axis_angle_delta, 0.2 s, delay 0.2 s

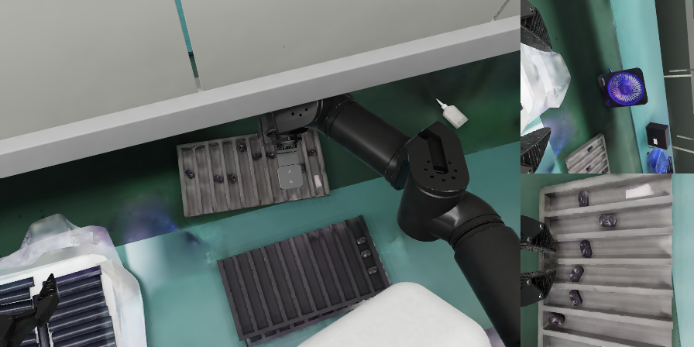R 578 -58 29, 23 -2 -97, 10 99 0, 20. L 378 459 233, 77 -28 -57, -34 -94 0, 92. Camera 168 89 1128, 29 -8 -95, -26 -97 0

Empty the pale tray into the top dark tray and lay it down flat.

right position: 0.1 -0.1 -0.4; rotation: -0.38 0.46 -0.80 0.2; gripper: 2.0
